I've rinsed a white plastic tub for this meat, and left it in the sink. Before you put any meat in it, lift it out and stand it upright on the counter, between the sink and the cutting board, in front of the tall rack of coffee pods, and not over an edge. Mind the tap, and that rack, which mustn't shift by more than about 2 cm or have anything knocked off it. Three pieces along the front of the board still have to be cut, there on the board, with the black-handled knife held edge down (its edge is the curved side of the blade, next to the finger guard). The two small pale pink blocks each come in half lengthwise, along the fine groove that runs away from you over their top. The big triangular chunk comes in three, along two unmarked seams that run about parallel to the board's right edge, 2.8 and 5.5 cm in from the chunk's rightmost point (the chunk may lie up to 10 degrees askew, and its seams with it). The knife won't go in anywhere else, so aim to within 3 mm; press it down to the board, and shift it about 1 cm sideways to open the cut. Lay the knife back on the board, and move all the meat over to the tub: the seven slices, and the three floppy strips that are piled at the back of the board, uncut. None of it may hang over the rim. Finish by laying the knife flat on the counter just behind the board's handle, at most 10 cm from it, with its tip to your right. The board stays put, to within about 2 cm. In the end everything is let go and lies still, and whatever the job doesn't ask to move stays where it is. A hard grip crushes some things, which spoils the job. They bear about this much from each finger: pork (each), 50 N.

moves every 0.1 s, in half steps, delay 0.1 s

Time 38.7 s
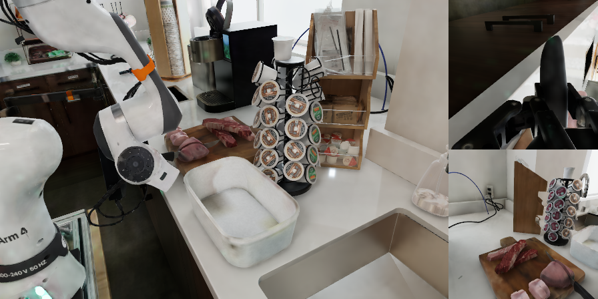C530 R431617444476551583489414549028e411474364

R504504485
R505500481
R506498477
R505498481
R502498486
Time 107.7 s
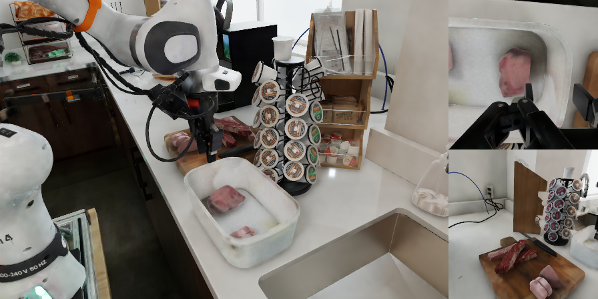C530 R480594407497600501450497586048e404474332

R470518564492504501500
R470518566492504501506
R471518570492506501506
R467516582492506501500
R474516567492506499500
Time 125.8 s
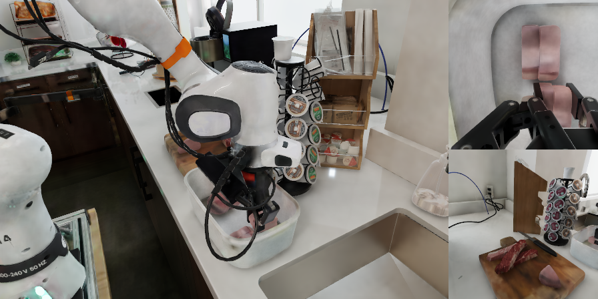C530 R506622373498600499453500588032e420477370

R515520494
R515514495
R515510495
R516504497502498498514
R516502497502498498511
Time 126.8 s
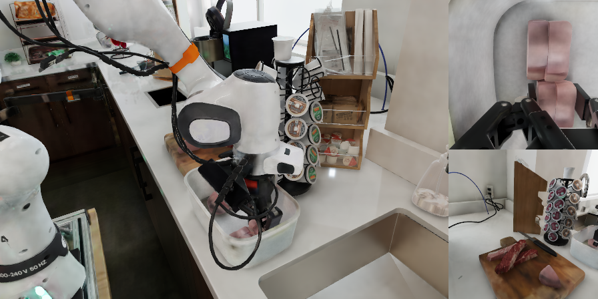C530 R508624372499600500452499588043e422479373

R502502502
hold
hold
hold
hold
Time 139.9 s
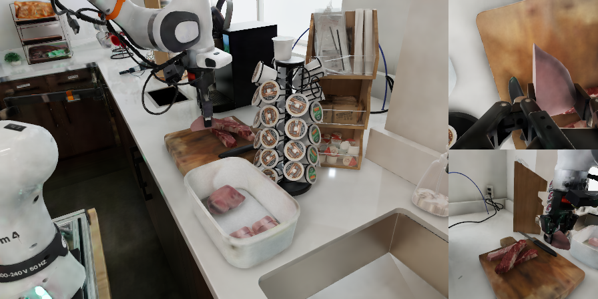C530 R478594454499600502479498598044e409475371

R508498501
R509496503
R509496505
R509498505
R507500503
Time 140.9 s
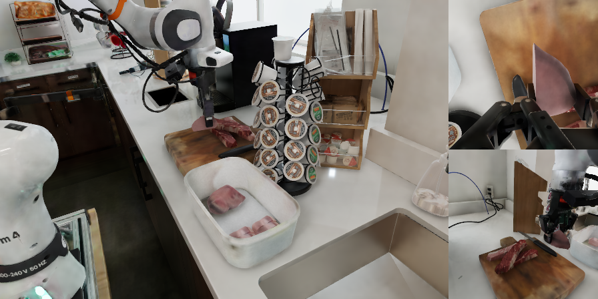C530 R479594454499600499480501598044e409475372

hold
R501498471502496500490
R505498441502492500490
R504498439502492500490
R500496423504490501490
R496494414507486503490
R496496401507484503490
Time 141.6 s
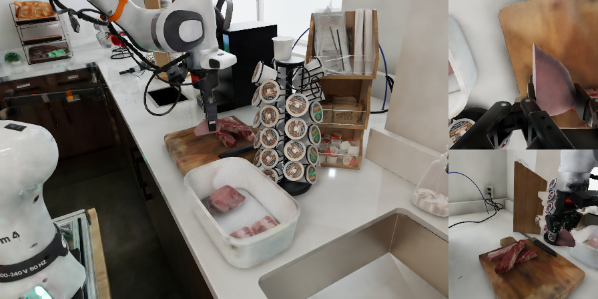C530 R482595445500600497479503598044e409474367

R494496422509486503490
R494494422509486503490
R494494422508484501490
R498496411508482501490
R495498430508486501490
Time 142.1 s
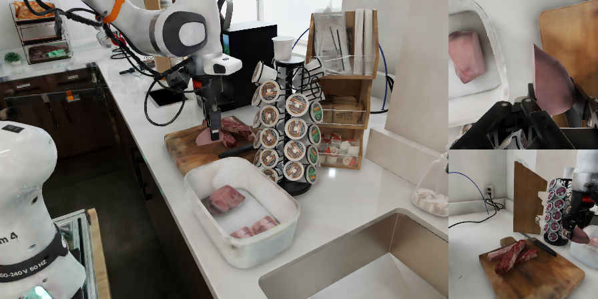C530 R484594429499600496473504596043e409473356

R496496428510486500490
R500496423510484500490
R504496414508482499490
R501496433508484499490
R503496433508484501490
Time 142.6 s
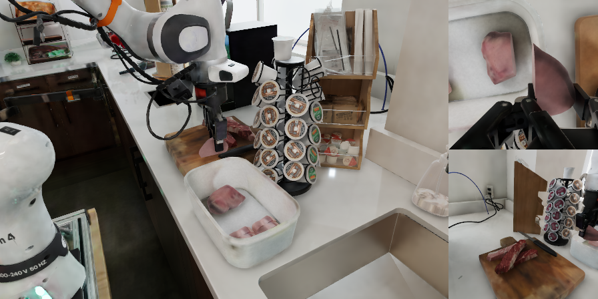C530 R487594414499600496468503595043e408473346

R507496430508484501490
R515498417508482501490
R508498436508486501490
R514496435508486501490e479504459
R522496436508484499490e481504469
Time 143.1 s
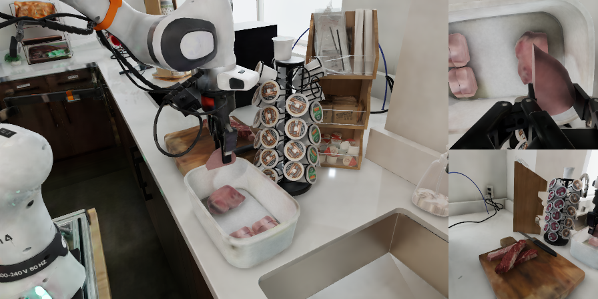C530 R491594401499600498463502593043e406473339

R533496428506482499490
R526498445506486499490
R530512449506486497490
R536526450506486497490
R542536449504484497490
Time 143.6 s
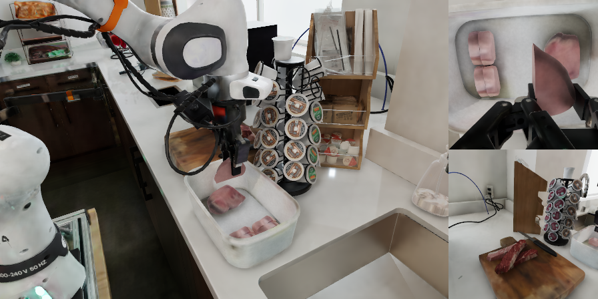C530 R496595390498600499458500591043e406473338

R536562460504486497490
R525582480504490497490
R514596498502492498490
R507580505501494496490
R507574505499494496490
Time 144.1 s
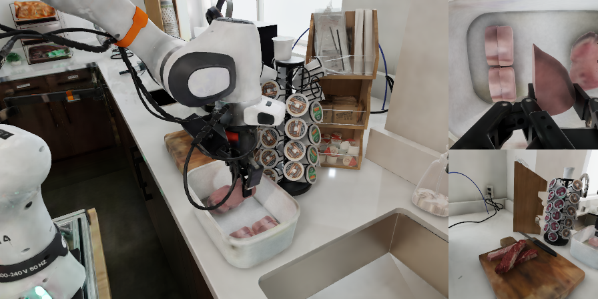C530 R500607384497600500454499589043e411473346

R507566505501496496490
R509560503501496496490
R508554499501496496490
R508546497501496496490
R507540495501496496490
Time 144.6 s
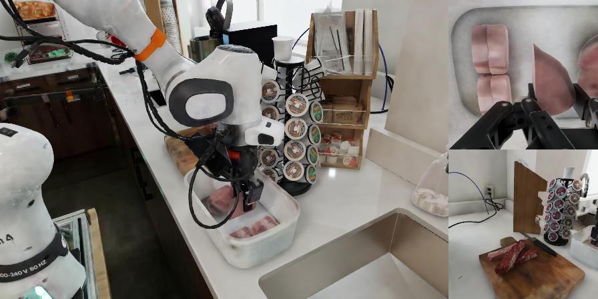C530 R500617385497600499454499589043e415474360

R506532497501496496490
R506528499501496496490
R506526501503496495490
R506526499503496495490
R508524497503496495490
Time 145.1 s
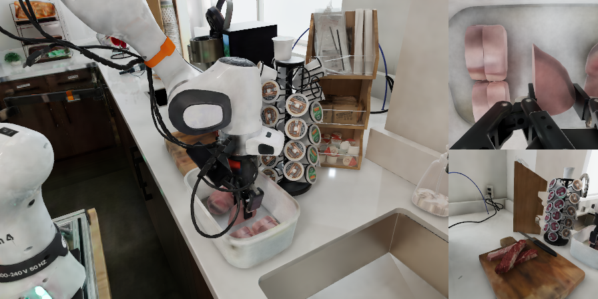C530 R500622385497600499454499589043e417476368

R509518494501496496490
R509512494501496496490
R509506494503496493514
R512502496503498493512
R510502496505498495512
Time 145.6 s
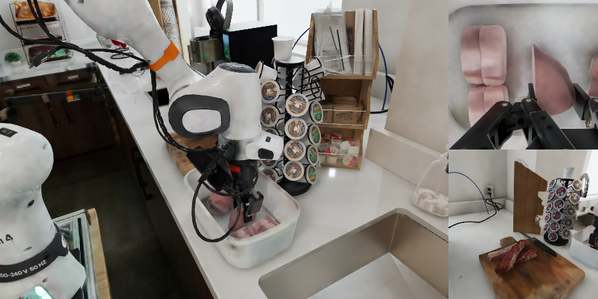C530 R500624385498600498453501588048e418477371

R504502497504498497507
hold
hold
R496502501
R496502501
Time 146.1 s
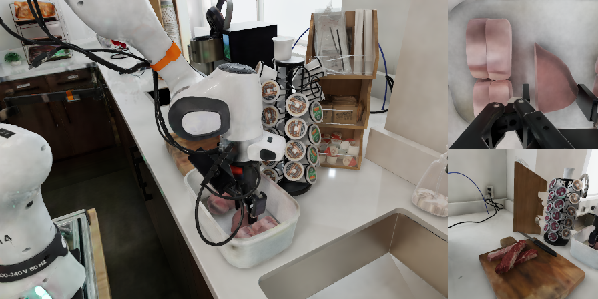C530 R501624384499600500452500588055e418477370

hold
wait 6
R500466500500508500500
R500434500500514500500
R498386502502524500500
R490352512506532501500
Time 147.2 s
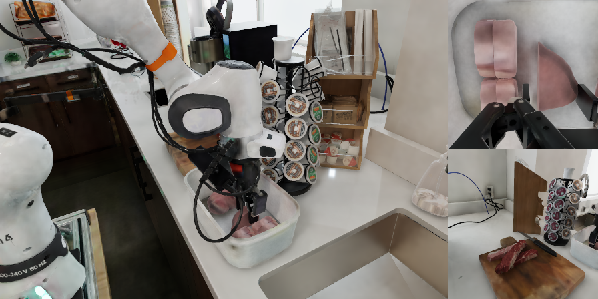C530 R503619383501600496455504589055e416476363

R476344538511540502500
R462348557511546502500
R455390572506542501500
R450436579500536502500
R450474577494532501500
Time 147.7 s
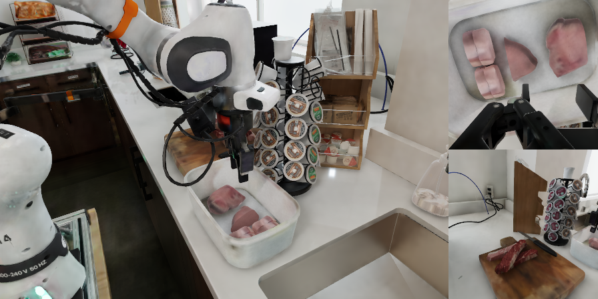C530 R499597393500600503474497597055e408473339

R460498553492524501500
R462506557490524504500
R467508562492524503500
R470508576492526503500
R478508564492522503500
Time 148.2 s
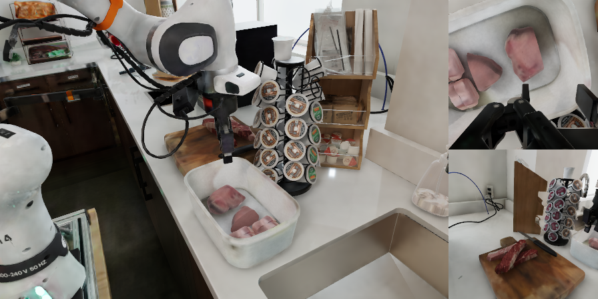C530 R491594408500600504488496599055e407473340

R487508571492524501500
R496508578492526501500
R500508589492528501500
R504508572492524499500
R506510576492524499500
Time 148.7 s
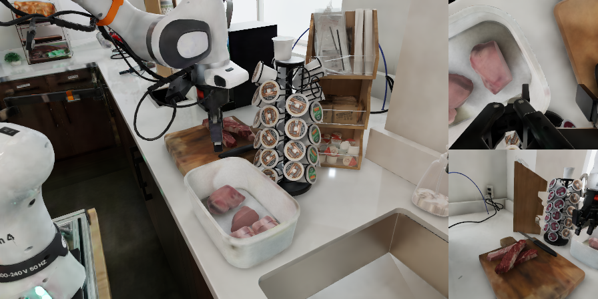C530 R487594422499600504500496600055e408473349

R509512582492524499500
R509510592492526499500
R510510577492522499500
R511512581490524500500
R511512583490524500500
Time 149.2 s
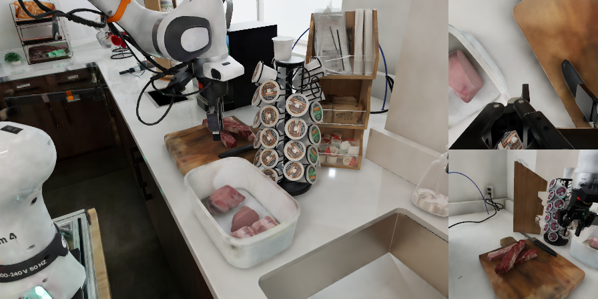C530 R487595437499600504511496599055e410473361

R513510593490526500500
R510510575490522502500
R509510580490524502500
R509512582490524502500
R509510592490526502500
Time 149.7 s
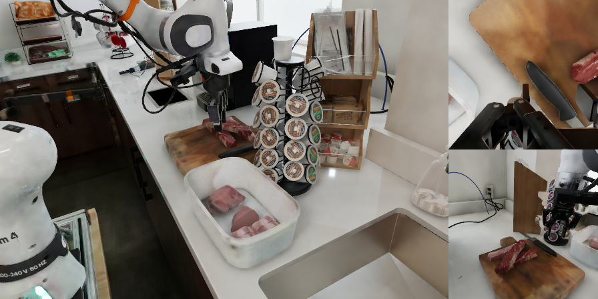C530 R489595452500600505523495597055e411476374

R506510576490522502500
R507512580488522502505
R507512584488524502505
R507512594490526502500e516546587
R505512580490522502500e516540572
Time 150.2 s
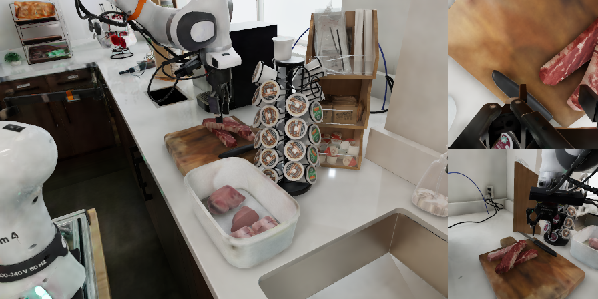C530 R490595465500600505532496594060e411480385

R505516582490522502500
R508520578490524504500
R508520576490524504500
R507522572490522504500
R505520554490516504500
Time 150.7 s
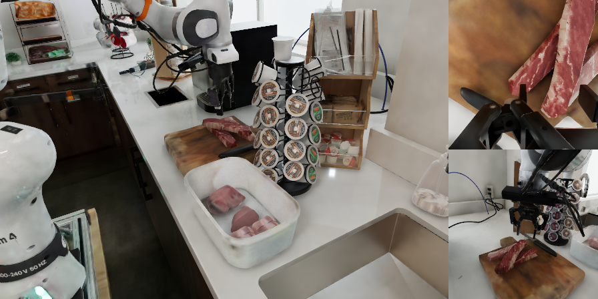C530 R491596481500600504543496590060e413486395

R502528540492514503500
R500534528492512503500
R497536521492510503500
R497534517492508501500
R494532515492508501500
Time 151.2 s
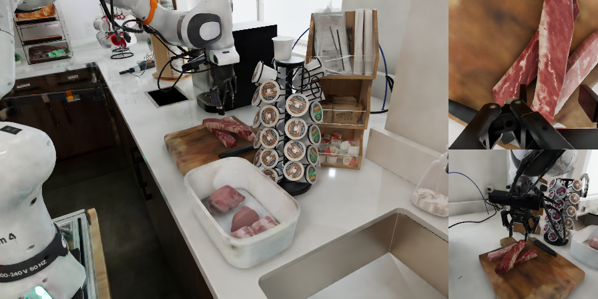C530 R492600486500600503547497588060e415490401

R495530517494508501500
R495528517494508501500
R497530517494508501500
R496524515494508501500
R496520513496508501500
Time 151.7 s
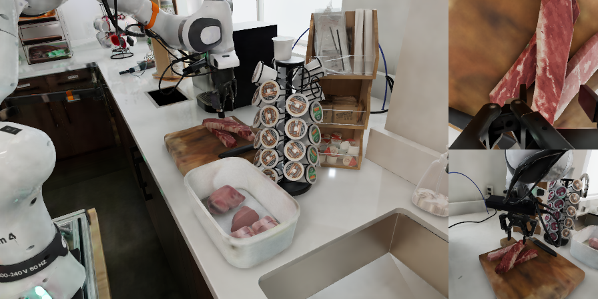C530 R492603487500600502548498588060e415492403

R496516511496508501500
R495514509496506501500
R495512509496506501500
R495514509496506501500
R495512507496504501500
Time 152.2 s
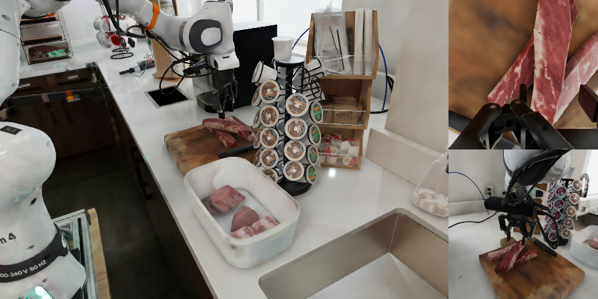C530 R492604488500600502549498587060e415493404

R497510505
R498504500
hold
R499496496
R499494494
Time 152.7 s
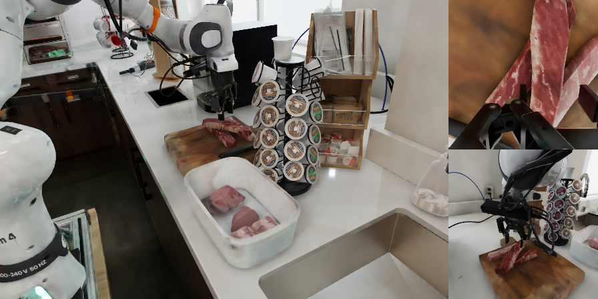C530 R492605489500600501550499586060e416495406

R499496496
R499498496
R497498496
R497498496
R497498496
R497498496
R500514498
R502530500
R502542500
R502552502
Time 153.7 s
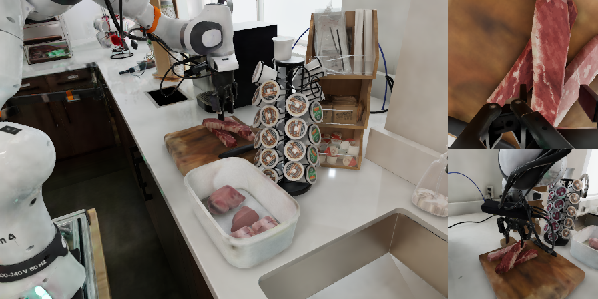C530 R492606488499600500550500586060e416495406

R503554504
R503554508
R503540508
R503528508
R503516508
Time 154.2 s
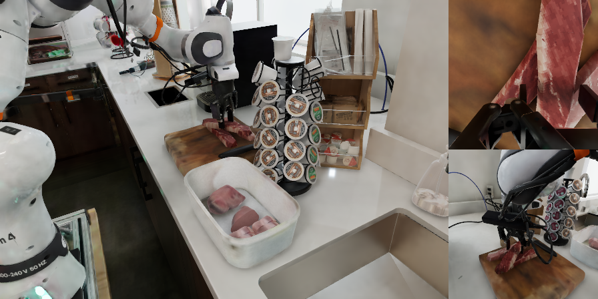C530 R492613488500600498550502586060e417498408

R504510510506498501500
R504508510506498501460
R504508510506498501460
R503508506504496499460
R503508504502498500460
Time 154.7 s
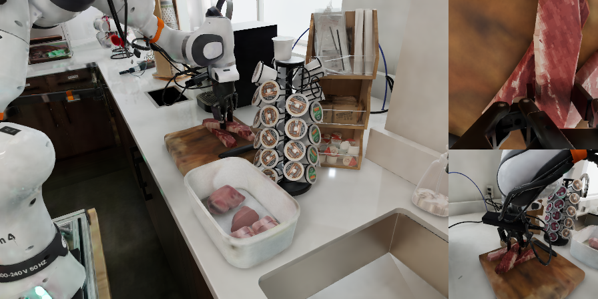C530 R492614489499600500550500586040e417498409

R500508500500498500460
R500508500500498500460
R500508500500498500460
R500508498
R500508498
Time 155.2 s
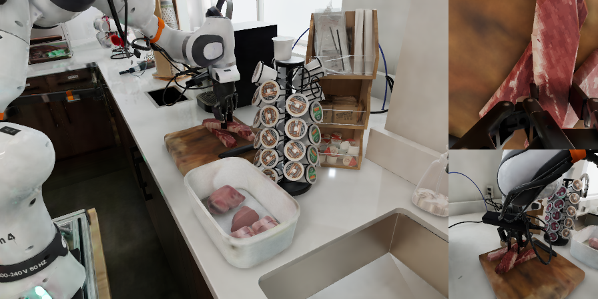C530 R492614489499600501549500587040e417498408

R500508498
R500508498
R500474498
R500440498
R492396487
R486352476
R474344453
R463354435
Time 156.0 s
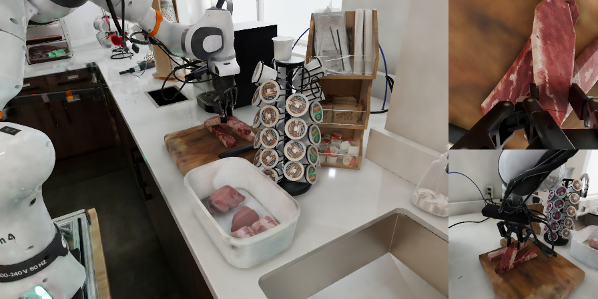C530 R492603489500600502548499588040e416494405

R464396439
R467436449496506501490
R476464461494506501490
R483476470494506499490
R490478477494506499490
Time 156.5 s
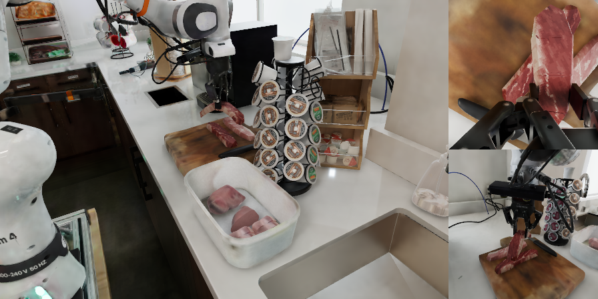C530 R488593483498600502547499588040e413487397

R493474481495506497490
R494472485496506499490
R494476489
R495484493
R499494496
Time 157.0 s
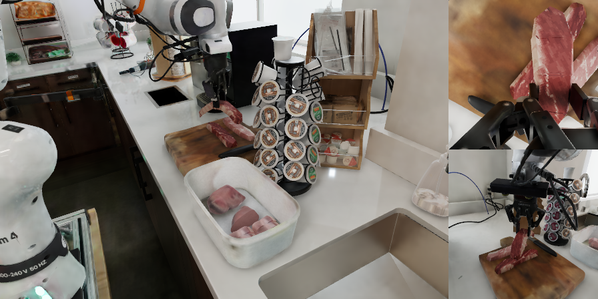C530 R487590481500600500550500587040e412485395

hold
R502506502
R503506504
R503504504
R503504506
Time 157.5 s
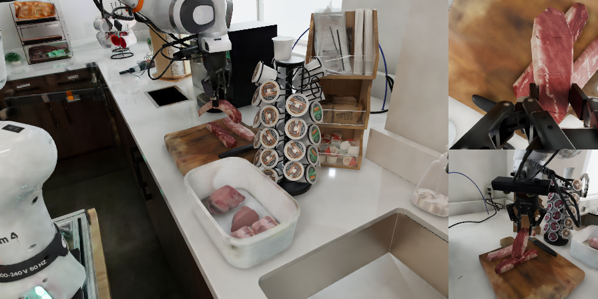C530 R487590480499600500550500587040e412485394

R503504506
R503504506
R505504505
R505502505
R505500505
R505498505
R505498505
R505498505
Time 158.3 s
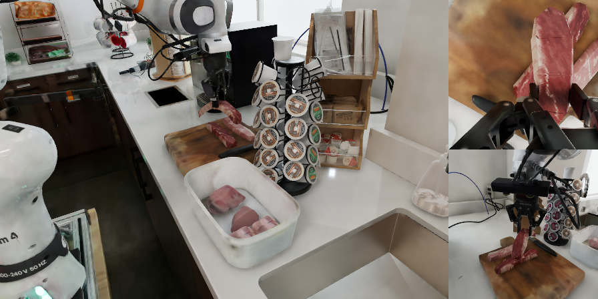C530 R487590481499600500550501587040e412485395

R503500504
hold
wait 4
R495496470502504500490
R490492441504508497490
R484490413504512497490
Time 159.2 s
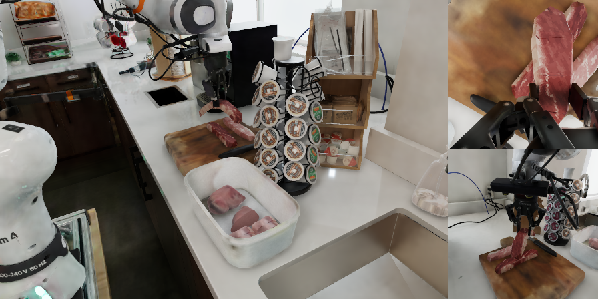C530 R489590480500600500551500586040e412484393

R470484391506516497490
R457480385506516499490
R453482410506512501490
R449484411508510501490
R451486409508510501490
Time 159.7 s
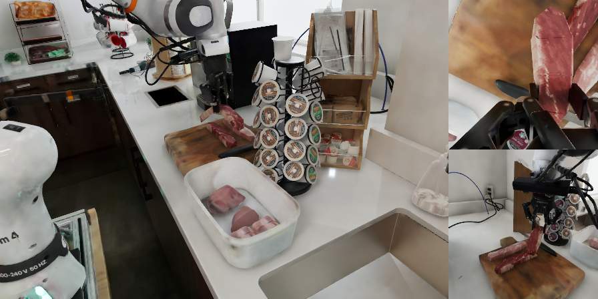C530 R488588464503600500558498581040e410478381

R453488398508512499490
R457490420506510501490
R456490418508510501490
R458488414508512501490
R458490401508514499490
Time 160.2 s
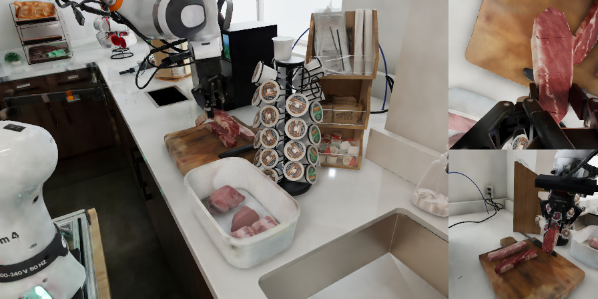C530 R486587451504600501563497578040e409474367

R463492421508510501490
R465490419510510500490
R468488414510512498490
R470490403510514498490
R470492424510510498490
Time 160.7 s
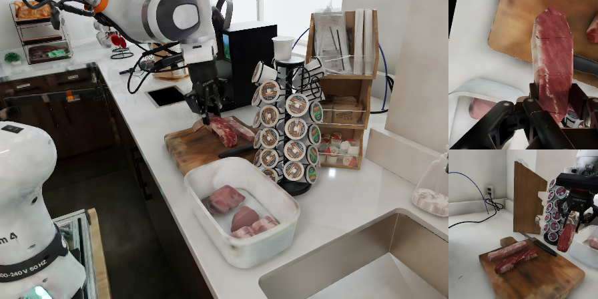C530 R484585434506600501570495571040e407472351

R474492423510510498490
R477492421510512498490
R483492409510514496490
R483494430510510498490
R489494429510510498490e458514428
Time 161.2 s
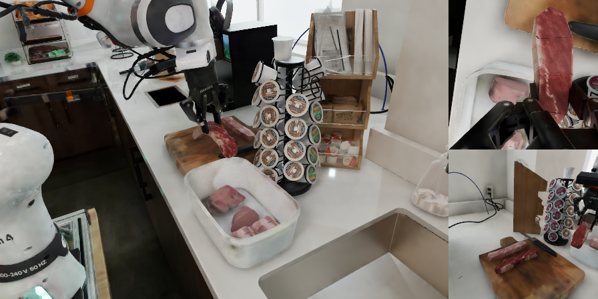C530 R485583419508600503575492565040e403473337

R497494430510512498490e457514436
R509496420508514497490
R504498439506510497490
R517500443508508497490
R528500447508508497490
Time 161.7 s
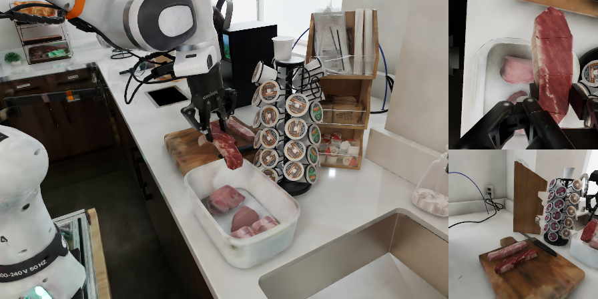C530 R489582407510599504581490558040e398474330

R543504440508510497490
R533504454506506497490
R541506455506504497490
R550508456506504497490
R562510447506506497490
